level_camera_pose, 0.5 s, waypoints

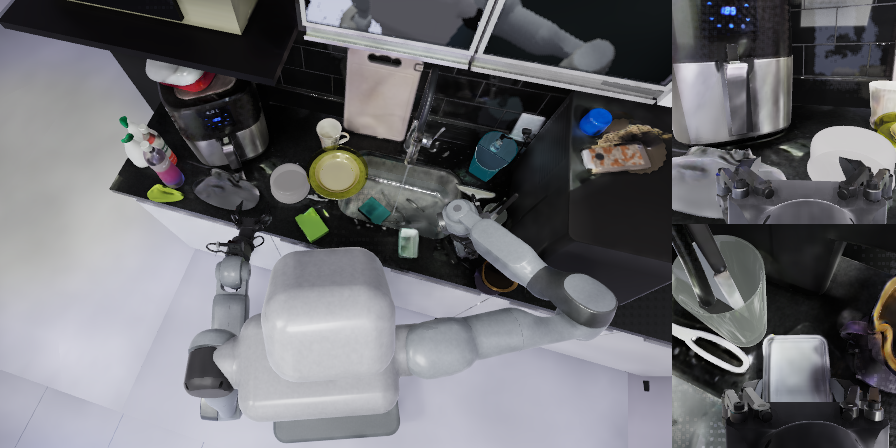R 439 1208 417, 38 92 7, 17 0 -98, 77. L -299 1143 554, 7 27 96, 100 0 -7, 89. Camera 1248, -2 92 38, 100 2 0
R610802354538592507517500402077 L425786388507527596600500493089

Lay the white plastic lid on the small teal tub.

R583792355522593528565507425036
